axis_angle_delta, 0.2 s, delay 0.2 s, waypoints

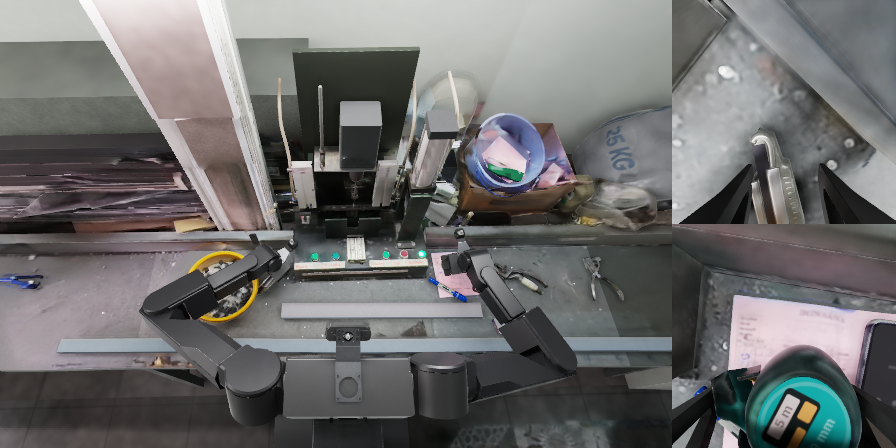R 410 -380 69, 33 6 -94, 18 -98 0, 84. L 409 214 19, 12 -13 -98, -71 -71 1, 43. Camera -89 24 1266, 48 0 -88, -1 -100 0

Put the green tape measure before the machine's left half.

right position: 0.2 0.4 0.3; rotation: -0.08 -0.93 0.35 1.1; gripper: 4.3
left position: 0.0 0.2 0.2; rotation: -0.55 -0.65 0.52 0.6; gripper: 4.4
